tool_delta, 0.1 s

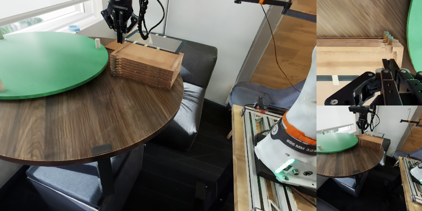R -102 243 627, 1 100 1, -95 0 32, 8. Camera 391, 8 65 76, 99 -12 0

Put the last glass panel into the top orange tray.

R503501499499501501492
